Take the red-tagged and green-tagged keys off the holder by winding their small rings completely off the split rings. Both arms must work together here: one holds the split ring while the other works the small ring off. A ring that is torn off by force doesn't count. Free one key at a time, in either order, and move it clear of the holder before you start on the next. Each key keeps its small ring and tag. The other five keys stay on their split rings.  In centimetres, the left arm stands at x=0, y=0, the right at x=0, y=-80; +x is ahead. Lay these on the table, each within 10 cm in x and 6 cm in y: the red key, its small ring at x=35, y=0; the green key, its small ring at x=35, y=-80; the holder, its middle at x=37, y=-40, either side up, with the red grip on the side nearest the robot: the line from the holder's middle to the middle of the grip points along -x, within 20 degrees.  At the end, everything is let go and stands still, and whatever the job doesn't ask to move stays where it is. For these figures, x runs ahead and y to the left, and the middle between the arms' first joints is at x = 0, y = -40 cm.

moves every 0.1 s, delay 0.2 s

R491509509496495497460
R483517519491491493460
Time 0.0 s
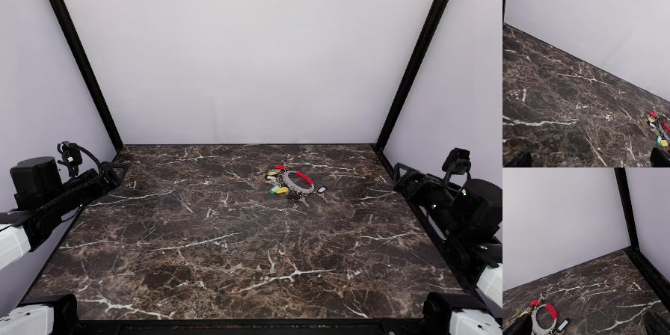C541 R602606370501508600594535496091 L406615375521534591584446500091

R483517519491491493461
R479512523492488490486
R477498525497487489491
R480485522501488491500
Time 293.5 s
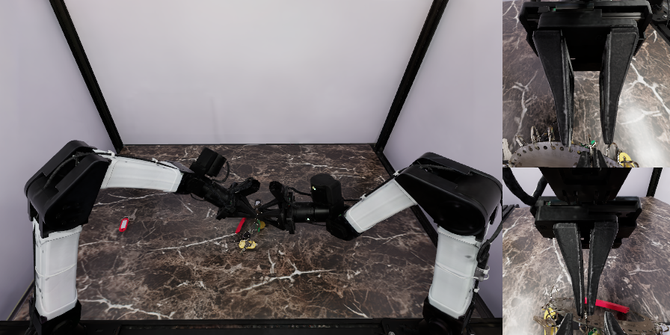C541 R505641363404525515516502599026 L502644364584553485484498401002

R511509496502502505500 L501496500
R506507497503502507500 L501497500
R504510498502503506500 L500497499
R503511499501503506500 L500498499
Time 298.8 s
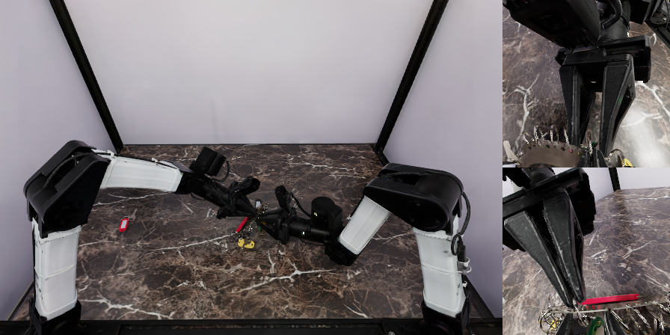C541 R504647363408516535538535586026 L503643364585551485484498401002

R500503501
R501502501
hold
hold
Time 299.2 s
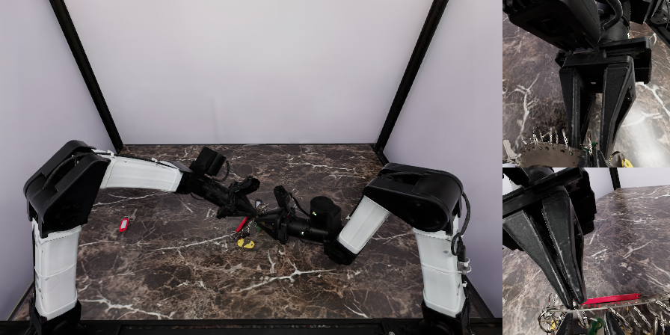C541 R504647363408517534538535585026 L503643364584551485484498401002

hold
hold
R500498500
R500498499
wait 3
R500498500501500501495
R500498500501500501495
R500498500501500501495
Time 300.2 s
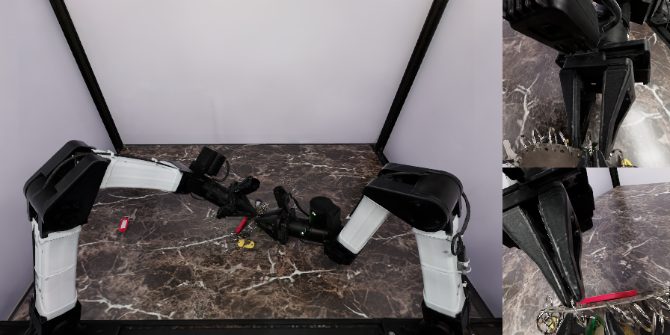C541 R504648363408518534539535585026 L503643364584551485484498401002

R500498500501500501495
R500498500501500500495
R500499500501500500495
R500499500501500500495
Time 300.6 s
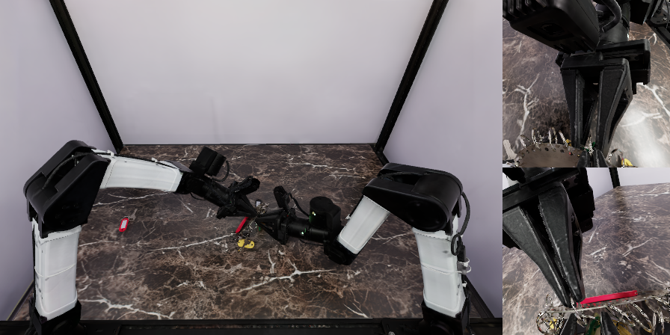C541 R504648363408518534539535585020 L503643364584551485484498401002

R500499500501501500495
R500499500500501500509
hold
hold
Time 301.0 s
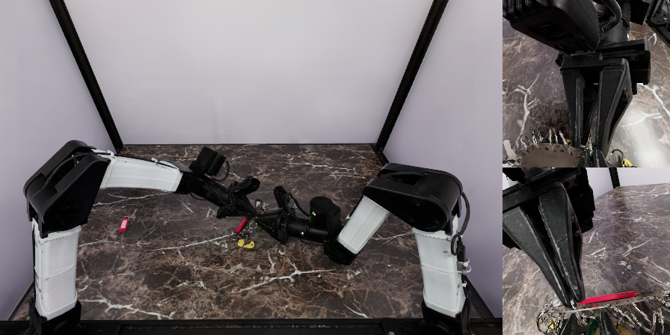C541 R504648363408517535539535585019 L503643364585551485484498401002

hold
hold
hold
hold
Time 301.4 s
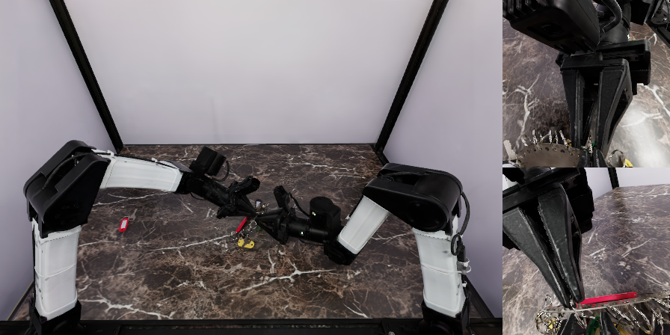C541 R504648363408517535539535585019 L503643364585551485484499401002

hold
R501499499504495497500
R502499499508490494500
R503498498512486491500
R502498497514482489500
R501498497516482489500
R500498496518482489500
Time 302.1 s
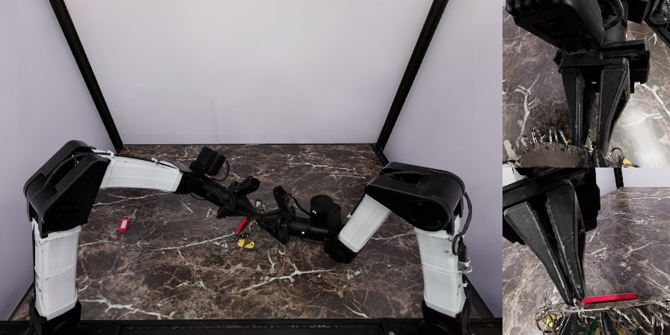C541 R504648363407519531536528589019 L503643364585551485484499401002

R500499496519483490500
R500498496520484491500
R501497496520484491500
R501497496520484491500
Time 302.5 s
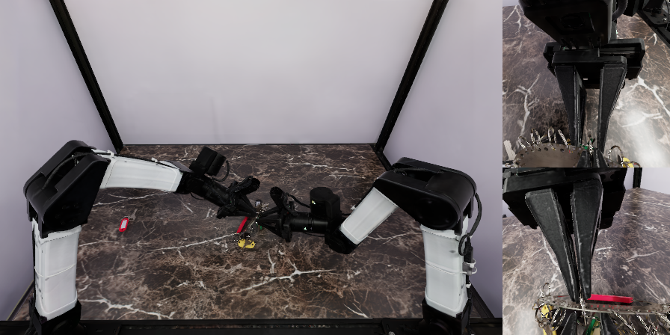C541 R504648363405523522525510596019 L503643364585551485484499401002

R501497496520484491500
R502497496520484492500
R502496496521486493500
R502496496522489494500
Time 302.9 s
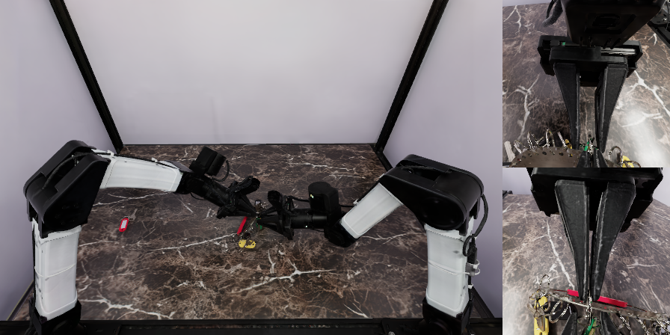C541 R505648363405527516513488598019 L503643364585551485484499401002

R502496497523490494500
R501496497523491495500
R501496498524492495500
R501496498524493495500
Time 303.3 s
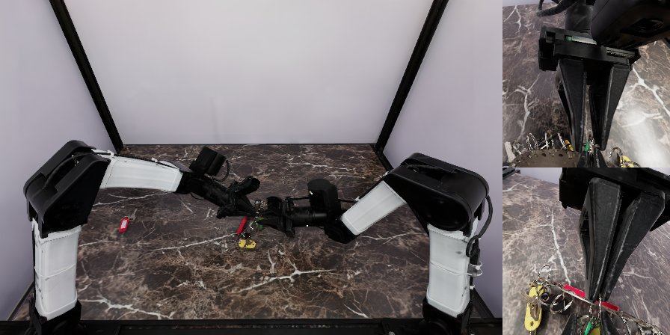C541 R505647363405529514505470595019 L503643364585551485484499401002

R501496498525493495500
R502496498525494495500
R502496498519495497500
R502497498512496498500
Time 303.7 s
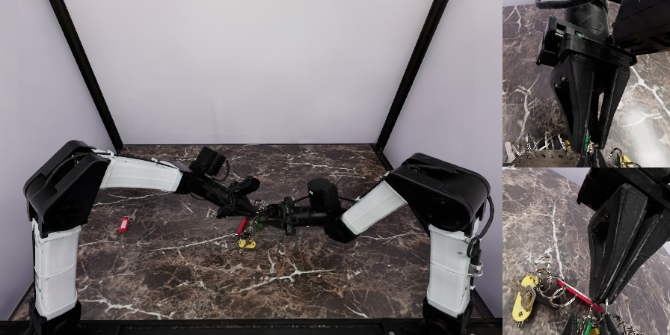C541 R505647364405529515498450586019 L503643364585551485484499401002

R502497497506497499500
R502497497504498499500
R502497496
R502497497
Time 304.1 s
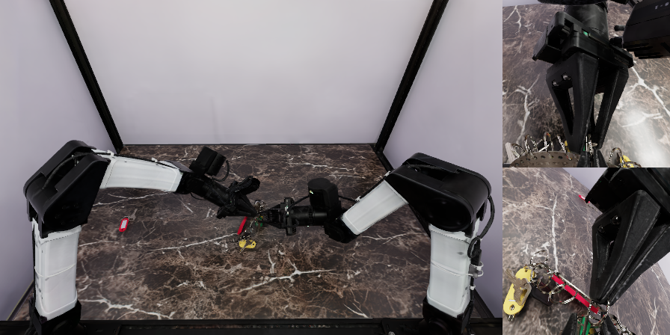C541 R505647364406529516495440580019 L503643364585551485484499401002

R502498497
R501500497
R501503496
R501505496497499499500
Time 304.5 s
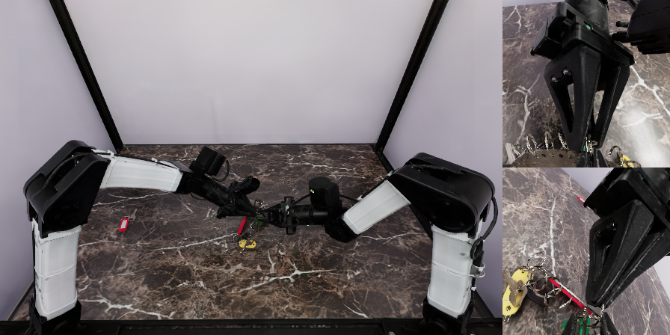C541 R505645364405528517495437577019 L503643364585551485484499401002

R501504497
R501504497
R500504497
R500503497
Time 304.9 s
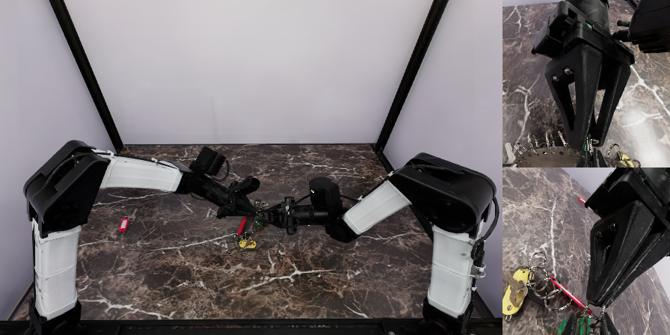C541 R505645364405528516495437577019 L503643364585551485484499401002

R500503498
R500502499
R500502499
R500502499
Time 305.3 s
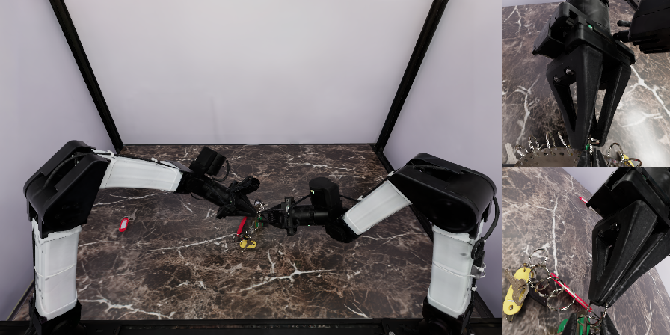C541 R505646363405528516494437578019 L503643364585551485484499401002

hold
hold
hold
hold
hold
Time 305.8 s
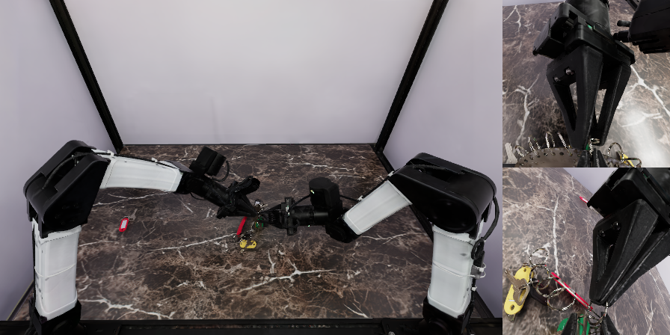C541 R505646363405529516494438578019 L503643364585551485484498401002

hold
R500500501507500499500
R500500502515499498500
R500500503522499497500
R501500505527500496500
R501500506530500496500
